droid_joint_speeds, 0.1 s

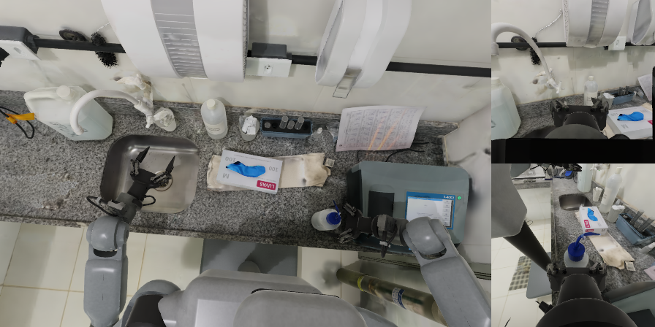R joints 21 -20 -70 125 39 -11 -61, 263 -248 100, 12 63 -77, 98 -18 0, 88. L joints 98 -56 -72 -135 -42 34 19, 418 325 228, 93 -26 -24, -28 -96 -3, 89. Camera 171 31 1082, 26 2 -96, 9 -100 0

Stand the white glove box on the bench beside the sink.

[0.09, -0.17, 0.21, -0.05, 0.04, 0.00, -0.38, 0.01, 0.01, 0.18, 0.02, 0.09, 0.02, -0.01, 0.19, 0.00]
